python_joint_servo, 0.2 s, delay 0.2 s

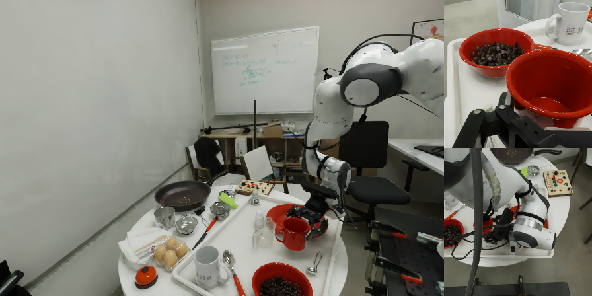R joints 18 49 -37 -136 104 87 9, 444 48 98, 37 85 -38, 92 -40 0, 81. Camera 315 732 595, 50 -83 -26, -86 -51 -5
arm.servo_j([0.312, 0.847, -0.641, -2.375, 1.814, 1.511, 0.152])
arm.gripper.move(0.081)

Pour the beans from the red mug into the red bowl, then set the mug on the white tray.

arm.servo_j([0.284, 0.929, -0.598, -2.321, 1.852, 1.504, 0.131])
arm.gripper.move(0.041)
